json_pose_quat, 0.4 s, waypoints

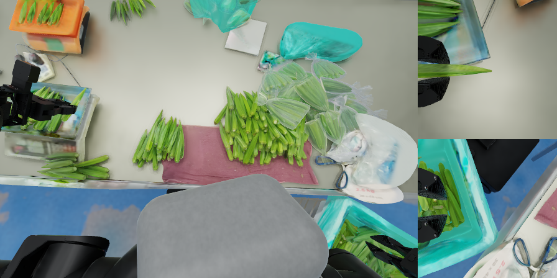R -1 -588 73, 29 24 -93, 64 -76 0, 23. L 452 531 193, 45 -9 -89, -38 -92 -10, 20. Camera 153 11 862, 27 1 -96, 3 -100 0
{"right": {"position": [-0.001, -0.588, 0.073], "rotation": [0.066, -0.922, -0.336, -0.181], "gripper": 0.023}, "left": {"position": [0.452, 0.531, 0.193], "rotation": [0.002, -0.951, 0.200, -0.235], "gripper": 0.020}}

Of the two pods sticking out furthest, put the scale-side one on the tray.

{"right": {"gripper": 0.024}, "left": {"position": [0.448, 0.657, 0.220], "rotation": [0.080, -0.936, 0.204, -0.274], "gripper": 0.007}}
